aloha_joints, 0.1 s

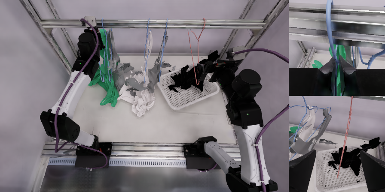R joints 10 47 75 -29 -4 0, 266 -251 458, 97 24 -1, 24 -97 -1, 88. L joints -14 84 86 -3 -22 0, 469 262 426, 99 15 -2, 15 -99 -1, 7. Camera -178 4 957, 50 2 -87, 2 -100 -1
[-0.238, 1.458, 1.497, -0.046, -0.377, -0.001, 0.08, 0.166, 0.821, 1.314, -0.504, -0.076, -0.002, 1.00]

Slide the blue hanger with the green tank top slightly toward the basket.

[-0.232, 1.453, 1.490, -0.036, -0.371, -0.007, 0.00, 0.166, 0.821, 1.314, -0.504, -0.076, -0.002, 1.00]
